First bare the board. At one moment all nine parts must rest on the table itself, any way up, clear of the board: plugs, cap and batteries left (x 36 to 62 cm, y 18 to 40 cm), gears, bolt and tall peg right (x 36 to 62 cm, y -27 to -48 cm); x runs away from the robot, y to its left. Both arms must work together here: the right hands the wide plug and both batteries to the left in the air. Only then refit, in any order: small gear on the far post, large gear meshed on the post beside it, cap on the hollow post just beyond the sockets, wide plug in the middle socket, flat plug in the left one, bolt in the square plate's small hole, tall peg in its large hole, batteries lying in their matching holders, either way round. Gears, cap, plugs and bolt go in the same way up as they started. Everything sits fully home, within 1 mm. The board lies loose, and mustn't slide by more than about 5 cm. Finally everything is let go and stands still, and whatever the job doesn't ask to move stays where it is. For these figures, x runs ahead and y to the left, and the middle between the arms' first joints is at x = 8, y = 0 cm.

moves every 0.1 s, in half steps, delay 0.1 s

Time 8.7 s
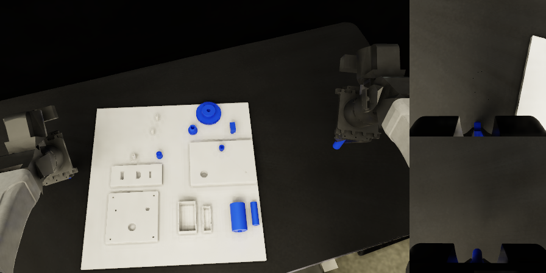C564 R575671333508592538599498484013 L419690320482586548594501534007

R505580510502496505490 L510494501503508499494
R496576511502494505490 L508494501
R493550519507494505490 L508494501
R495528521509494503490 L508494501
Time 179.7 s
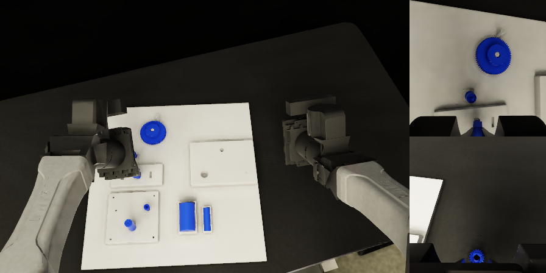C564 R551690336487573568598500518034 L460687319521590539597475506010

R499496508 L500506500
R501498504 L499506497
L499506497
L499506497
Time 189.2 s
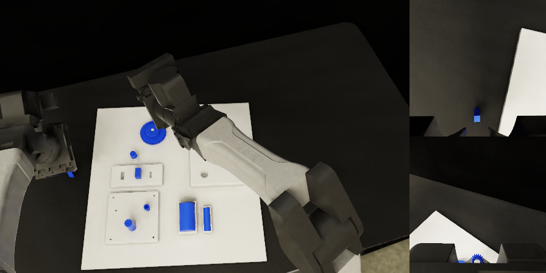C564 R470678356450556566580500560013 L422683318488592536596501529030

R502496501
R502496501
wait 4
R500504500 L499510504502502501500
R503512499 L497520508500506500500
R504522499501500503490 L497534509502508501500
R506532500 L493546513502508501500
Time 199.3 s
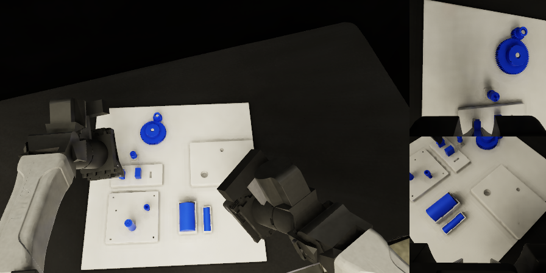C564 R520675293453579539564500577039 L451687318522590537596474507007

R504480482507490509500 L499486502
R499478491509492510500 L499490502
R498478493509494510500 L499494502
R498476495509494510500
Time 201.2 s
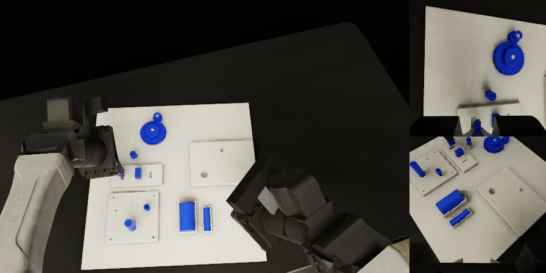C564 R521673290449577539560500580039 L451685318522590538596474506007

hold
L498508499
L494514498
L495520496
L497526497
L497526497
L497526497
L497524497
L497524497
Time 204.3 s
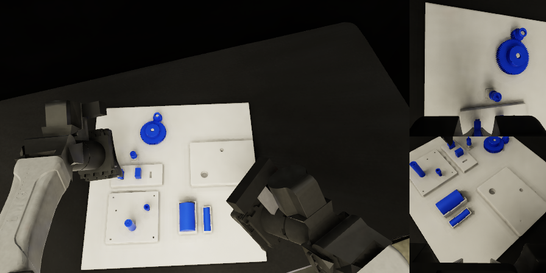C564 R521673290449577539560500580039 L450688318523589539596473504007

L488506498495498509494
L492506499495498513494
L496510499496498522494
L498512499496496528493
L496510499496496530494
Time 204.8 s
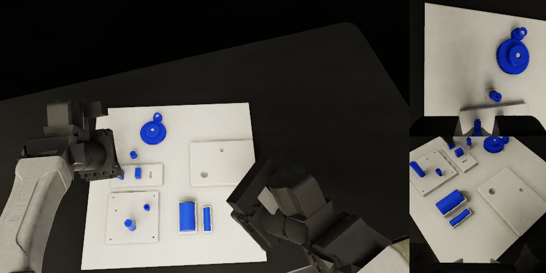C564 R521673290449577539560500580039 L450688318521590539597476504007

L498508499497496527494
L496506499497496520494
L496504499497496514494
L496504499499496510494
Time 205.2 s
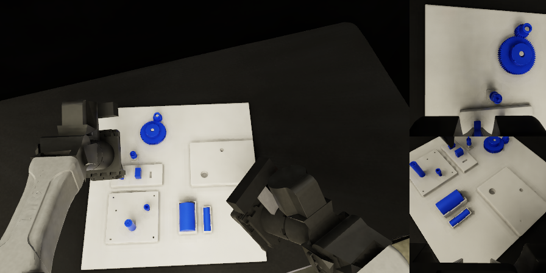C564 R521673290449577539560500580039 L451689318511592538599486504007

L496502499497496508494
L496502499497496508494
L496502499498496506494
L496502499498496506494
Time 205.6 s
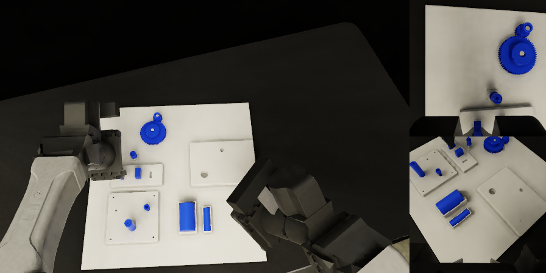C564 R521673290449577539560500580039 L451689318510592538599488504007

L496502499
hold
hold
hold
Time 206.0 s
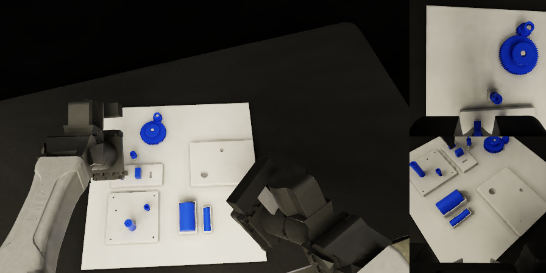C564 R521673290449577539560500580039 L451689318507592538599490505007

hold
L501502498499500502494
L500502500501500504494
L500504500499500508494
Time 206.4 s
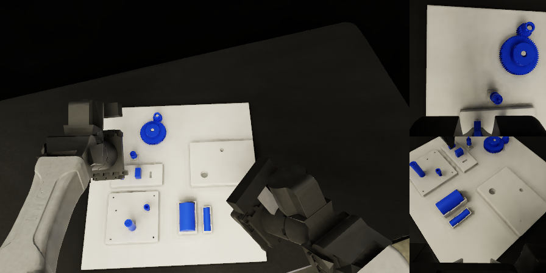C564 R521673290449577539560500580039 L451689318507592538599491505007

L500504500499500510494
L498504499500498513494
L496506499499498515494
L496508499498498512494
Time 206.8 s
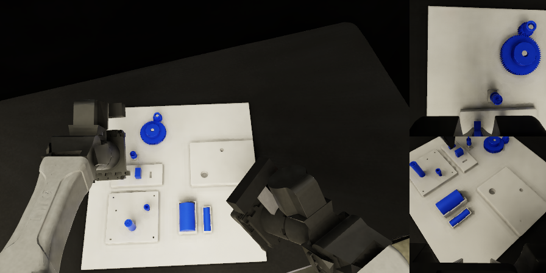C564 R521673290449577539560500580039 L451689318503592538600495505007

L496512499499498510494
L498512499
L501512498
L501512498
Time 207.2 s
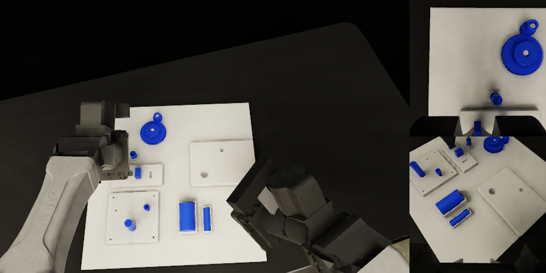C564 R521673290449577539560500580039 L451689318498592538600500506007

L501512498
L501512498
L501512498
L501510498
L501510498
L501510498
L501508498
L500508500
L501508498
L501508498
L500508500
L500508500
L501508498
L501508498
L501508498
L503502499500500500507
L503496499
L503494499500500500527
L503492499500500500527
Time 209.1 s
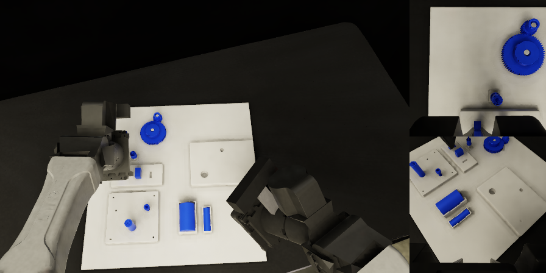C564 R521673290449577539560500580039 L450690318496593538600502507016

L504490499501500498518
L518490502501504492500
L521476501501504492500
L522462499501504492500
L522432499501504492500
L522400497501504492500
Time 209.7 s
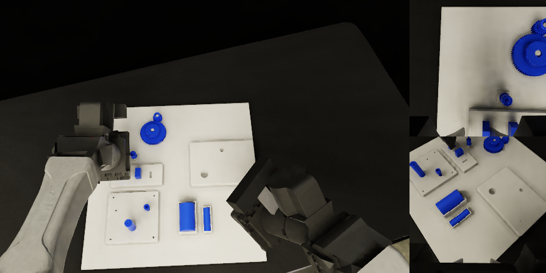C564 R521673290449577539560500580039 L448689317493593536600505508035

L523390500503506491500
L523398500503506491500
L509426482501518490500
L495442473504528489500
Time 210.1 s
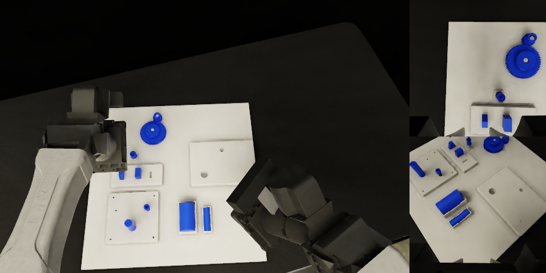C564 R521673290449577539560500580039 L448680319493592538600505508035

L469452461509554486500
L446446455516574484500
L424432463529592483500
L421422478541604481500
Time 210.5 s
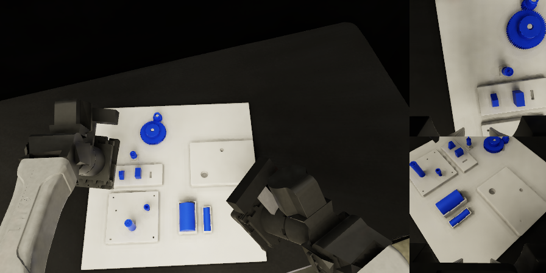C564 R521673290449577539560500580039 L438683308506595530599499484035

L431422484545612480500
L442428484545618480500
L459436477538608482500
L474438472534598482500
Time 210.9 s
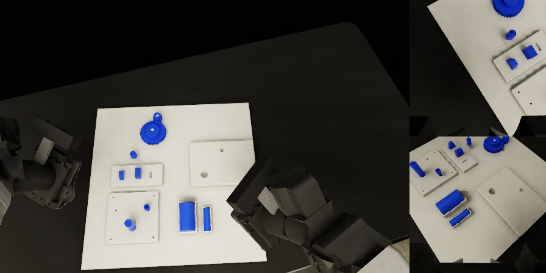C564 R521673290449577539560500580039 L423681304526590534584496446035

L492440487529576485500
L504450495524560485500
L517460500517540487500
L522460504514526486500
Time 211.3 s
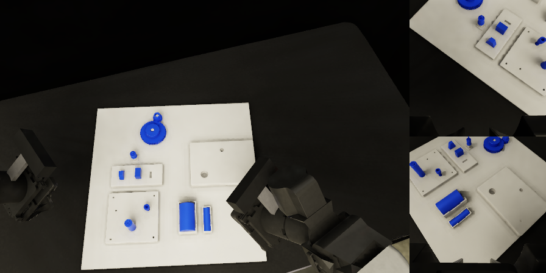C564 R521673290449577539560500580039 L417678300540586531562499422035

L519458507513514488500
L515454512514510490500
L512456513514506490500
L512456513514506490500
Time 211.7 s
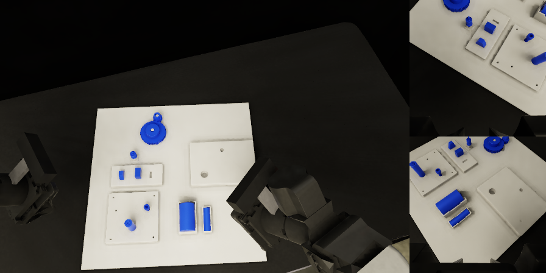C564 R521673290449577539560500580039 L419678299544585528556498417035

L511460512512504491500
L508470507508502494500
L506480502
L504488499
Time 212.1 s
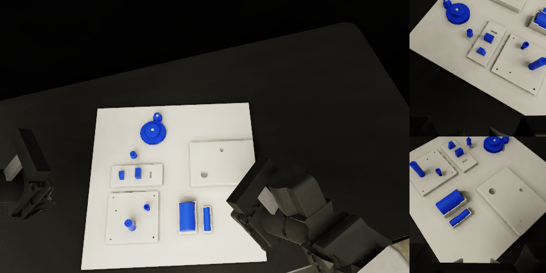C564 R521673290449577539560500580039 L420675301548582531555499416035

L500490500
L498492499
L497492501
L497492501
L497492501
L497492501
L497492501
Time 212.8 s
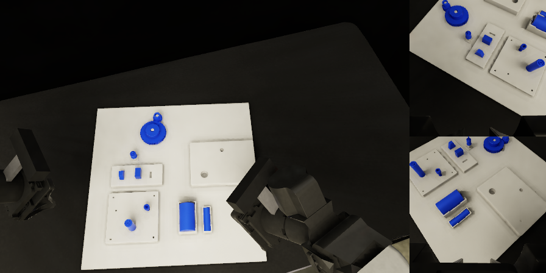C564 R521673290449577539560500580039 L420674301549582531555499416035

L497496501
hold
hold
hold
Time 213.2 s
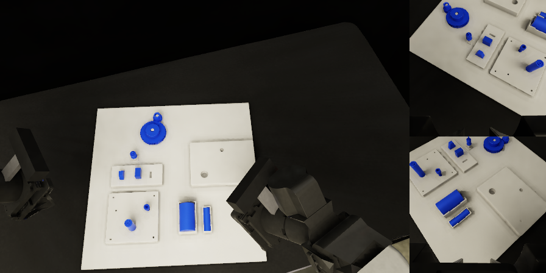C564 R521673290449577539560500580039 L420673301548582531555500416035

hold
hold
hold
hold
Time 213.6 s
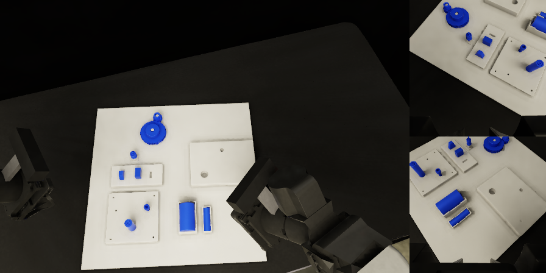C564 R521673290449577539560500580039 L420673301548582531555500416035

hold
hold
hold
hold
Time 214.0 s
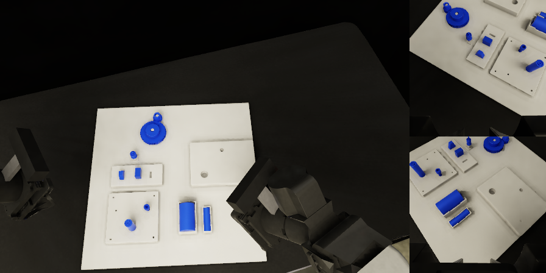C564 R521673290449577539560500580039 L420673301548582531555500416035

hold
hold
hold
hold
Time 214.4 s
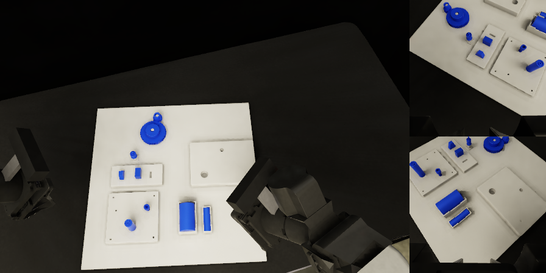C564 R521673290449577539560500580039 L420673301548582531555500416035

done
